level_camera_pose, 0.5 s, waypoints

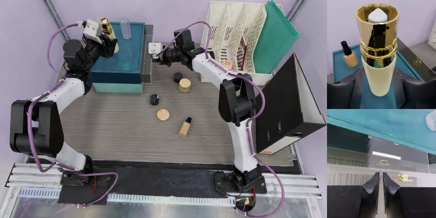R -35 686 634, -87 41 26, 1 -52 86, 7. L -206 557 628, 41 -9 91, 91 8 -41, 41. Camera 834, 1 88 48, 100 -1 0
R491672408413541526501448586007 L449639407541491591591508459041

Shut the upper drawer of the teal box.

R478675411414543528503449586008 L449640407541492591591508459000
